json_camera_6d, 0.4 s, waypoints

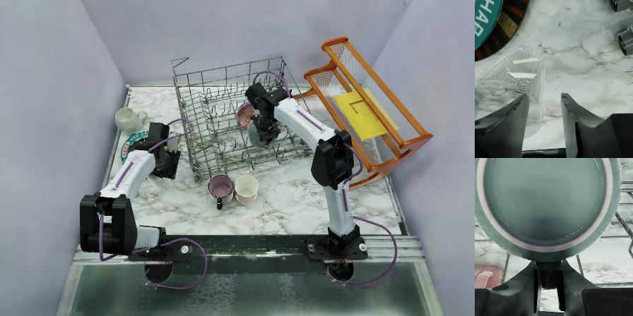R 108 -62 990, -2 28 96, 96 -28 10, 15. L -254 63 952, -1 18 98, 99 16 -2, 35. Camera 948, 1 -49 -87
{"right": {"position": [0.108, -0.062, 0.990], "rotation": [-0.296, -0.919, 0.262, 0.955, -0.279, 0.099], "gripper": 0.015}, "left": {"position": [-0.254, 0.063, 0.952], "rotation": [0.159, -0.970, 0.184, 0.987, 0.158, -0.021], "gripper": 0.035}}

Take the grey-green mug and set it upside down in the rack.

{"right": {"position": [0.113, -0.056, 0.991], "rotation": [-0.285, -0.918, 0.275, 0.958, -0.265, 0.108], "gripper": 0.000}, "left": {"position": [-0.254, 0.062, 0.952], "rotation": [0.159, -0.971, 0.181, 0.987, 0.158, -0.021], "gripper": 0.036}}
